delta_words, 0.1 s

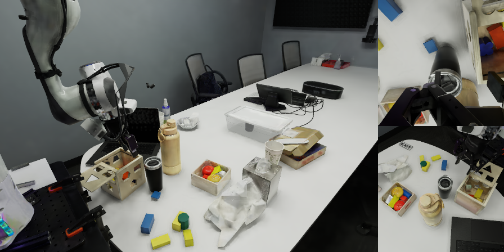R -232 463 711, 20 98 9, -67 7 74, 63. Camera 675, -1 45 89, 100 2 0

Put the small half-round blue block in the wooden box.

R right 21 down 26 near 11 tipaway 3 ccw 8 tipleft 1 close 1
